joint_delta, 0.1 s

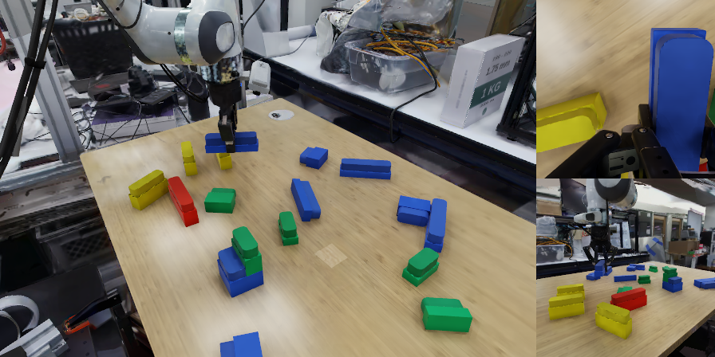R joints 4 27 26 -112 -16 138 -107, 547 301 115, 2 2 -100, -58 -82 -2, 32. Camera 222 -383 512, 44 71 -56, 83 -55 -5

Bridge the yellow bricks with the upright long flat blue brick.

R543546509577480446494469
